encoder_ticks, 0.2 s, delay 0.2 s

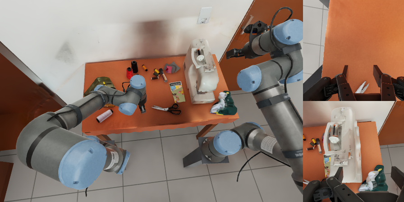R joints -71 -54 -113 -76 82 16, 377 -403 428, 48 1 -88, 1 -100 -1, 88. L joints -113 -83 -137 -51 90 -129, 270 91 87, 0 0 -100, 97 26 0, 50. Camera -166 40 1037, 45 -2 -89, -4 -100 0
1236,1432,764,1187,2979,2225,88,763,1107,492,1470,3073,585,50

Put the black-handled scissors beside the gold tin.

1236,1432,764,1187,2979,2225,88,593,926,657,1486,3073,549,50
